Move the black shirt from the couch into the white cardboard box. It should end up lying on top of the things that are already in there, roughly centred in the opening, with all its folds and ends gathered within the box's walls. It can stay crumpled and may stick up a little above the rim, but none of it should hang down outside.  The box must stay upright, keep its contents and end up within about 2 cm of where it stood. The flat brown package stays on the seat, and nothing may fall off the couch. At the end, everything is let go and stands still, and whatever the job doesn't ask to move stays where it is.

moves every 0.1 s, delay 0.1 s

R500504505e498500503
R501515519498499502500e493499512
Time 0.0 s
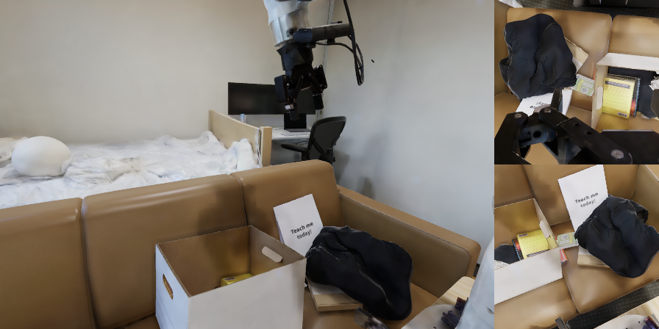C516 R538512402530595501423525441087e594441310

R503532540496499505500e486500526
R509554565494498508500e479501544
R519576586493499512500e476504563
R532596600492500514500e476509579
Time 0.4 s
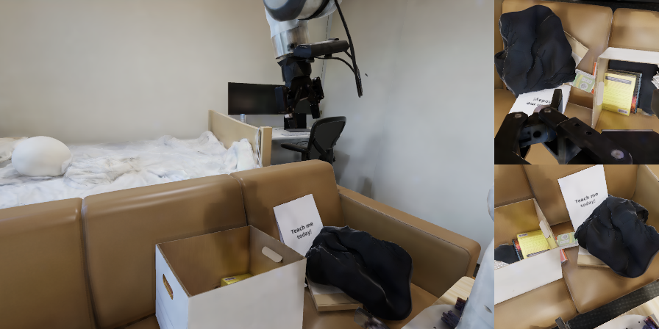C516 R539521412526597500423520440087e591442316

R526574574494500511500e483509563
R538582576495501511500e487515569
R550591578498501512500e494523575
R573608585500502513500e504532586
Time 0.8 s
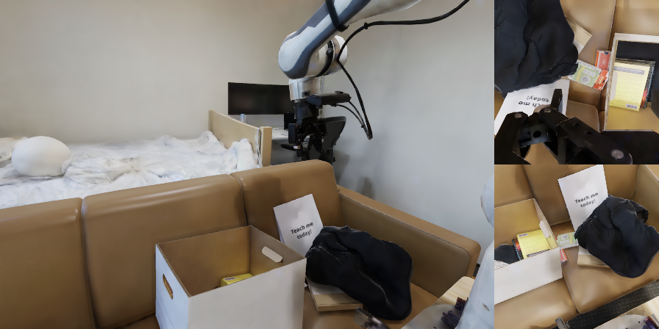C516 R552548437515599493421508440087e586445336

R560583564500502510500e507527569
R573593558501503509500e515535572
R580597550503503509500e522541569
R594604543505503508500e530547569
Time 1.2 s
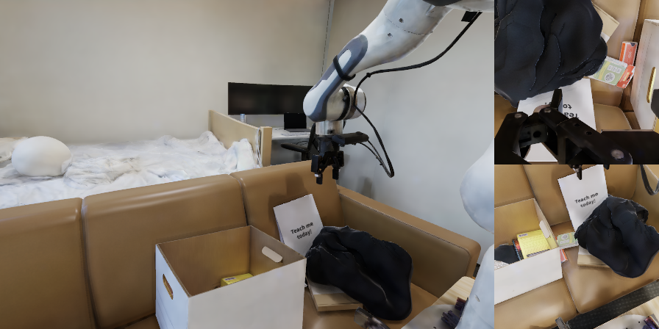C516 R576577455506600493418501443087e589453357

R572577530504503505500e524537551
R575575521504503503500e527539546
R567566514505503502500e526537538
R562558510505502502500e524534531
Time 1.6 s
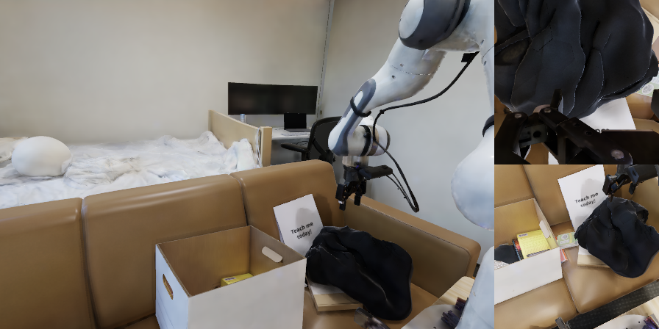C516 R602604461501600496416499446087e597464372

R549545507504501501500e519528523
R529526508e512518515
R511509510
R500499511
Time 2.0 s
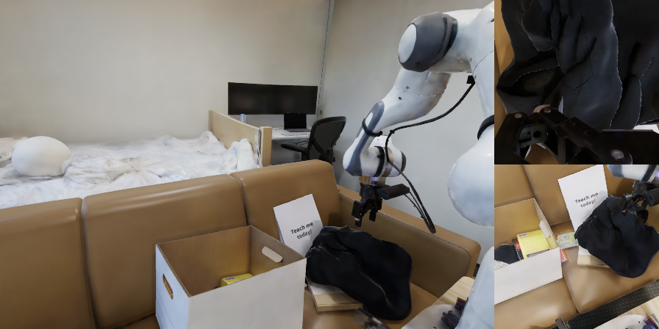C516 R617619460501600498415499448087e603471379

R498495511
R498496509
R499497507
R499498505
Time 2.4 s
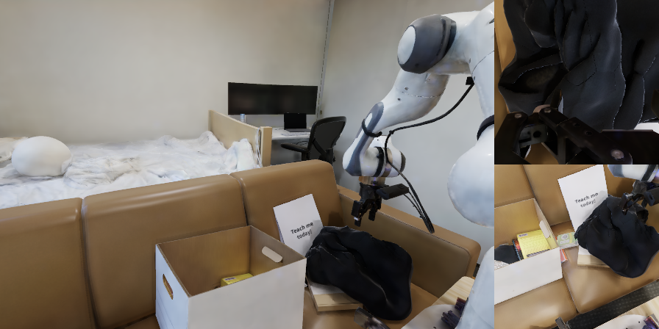C516 R617618462501600499415500447087e603472379

R500499503
hold
hold
hold
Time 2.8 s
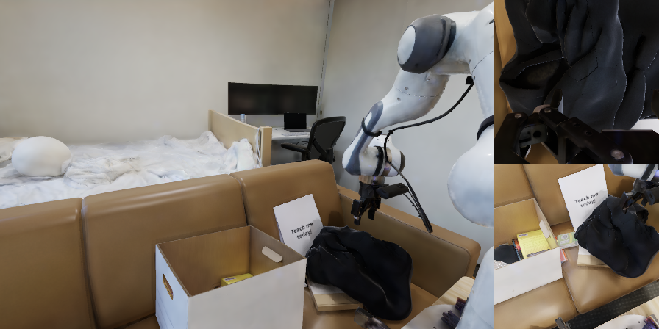C516 R617618463500600500415500447087e603472380

hold
R500515500
R500530501
R500536501
R499545502
R499549504
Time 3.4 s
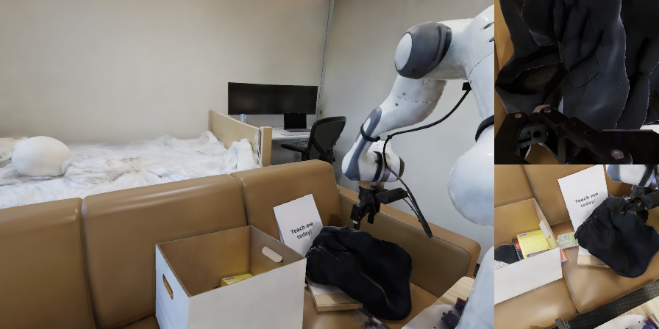C516 R617624462500600500415500447087e603476382

R499545506
R499546507
R499545507
R498542507
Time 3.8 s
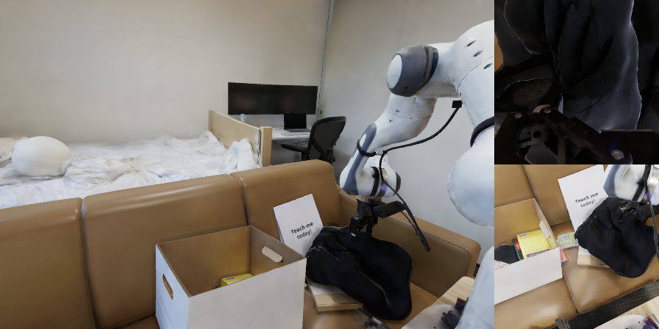C516 R617637462501600500415500447087e604484387

R498531507
R497527507
R497522506
R497521506
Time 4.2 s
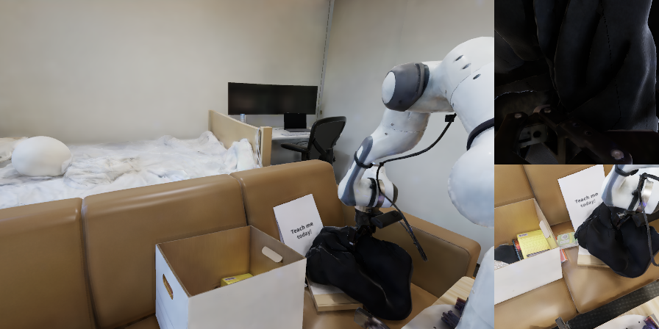C516 R617646463501600500415500447087e604492391

R497519505
R497518504
R496517503
R496516503
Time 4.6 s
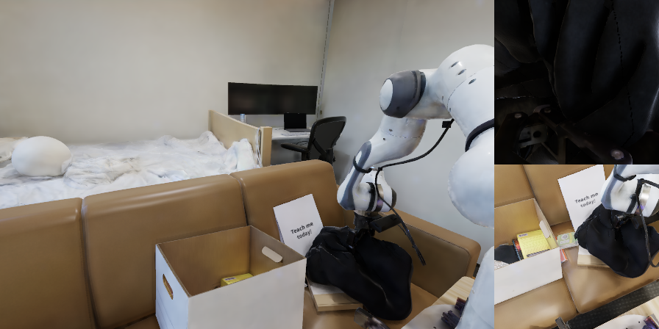C516 R617650463501600500415501447087e604496392

R496516503
R496516503
R496513503
R496510503
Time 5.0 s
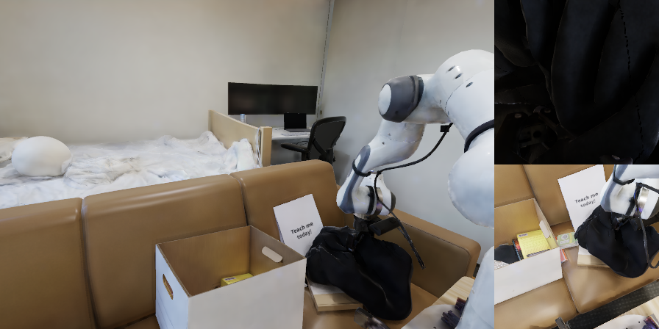C516 R617653464501600500415501447087e604498393

R496507503
R496506503
R497504502
R497503502
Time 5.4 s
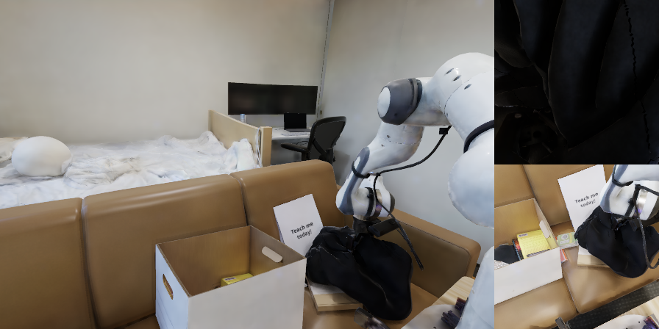C516 R617655464501600500415500447087e604500394

R498502501
hold
hold
hold
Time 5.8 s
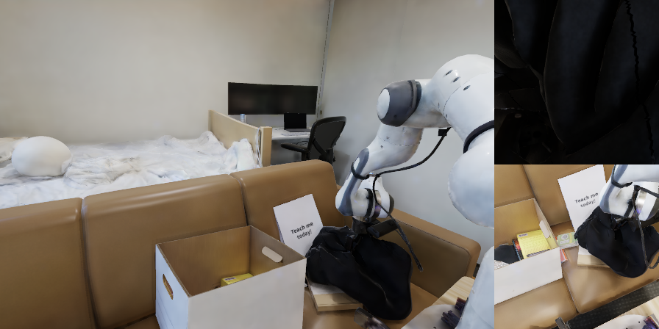C516 R617656464500600500415500447087e604501394

hold
R500499500500501500460
R500499500500500500460
R500499499500500500460
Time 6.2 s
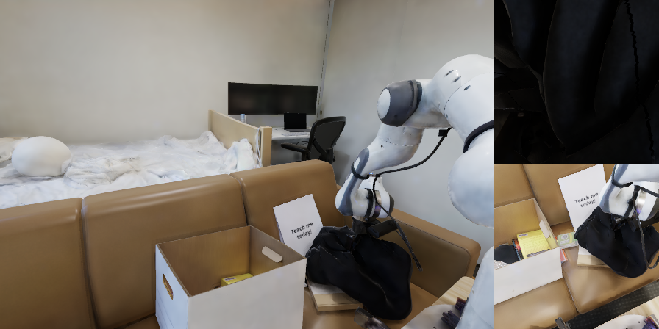C516 R616656465500600500415500447080e605501394

R500499498499500500460
R500499498499500500460
R499499498499500500460
R499499498499500500460
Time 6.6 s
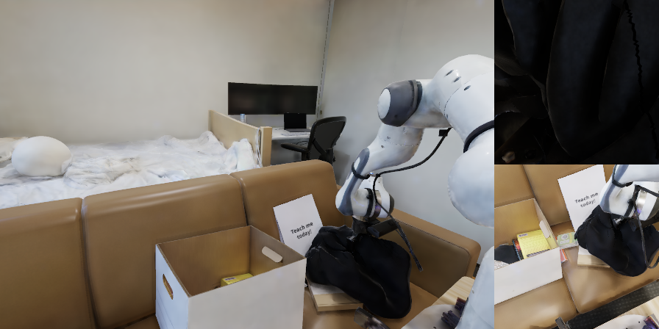C516 R616656465500600500415500447041e605501394

R501499498499500500463
R502499497499500500472
R502499497499500500477
R502499497499500500477
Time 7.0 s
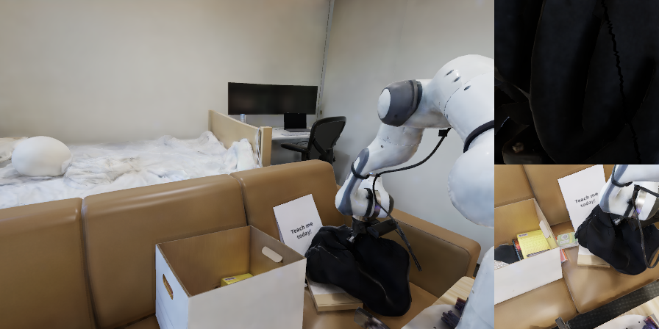C516 R616656465500600501415500447023e605501394

R502499497499500500477
R502499497
R502499498
R502499498
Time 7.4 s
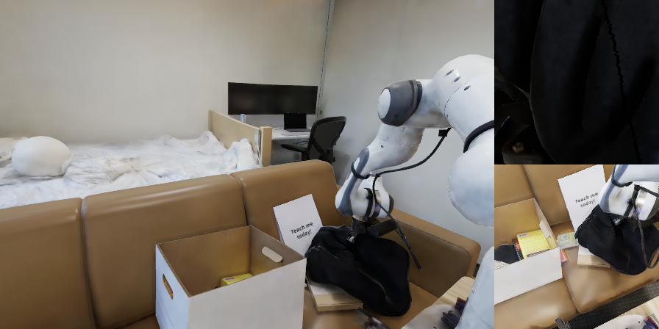C516 R616656465500600500415500447023e605501394

R501499498
R501499498
R501499498
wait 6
R500491499
R500482499
R500467499
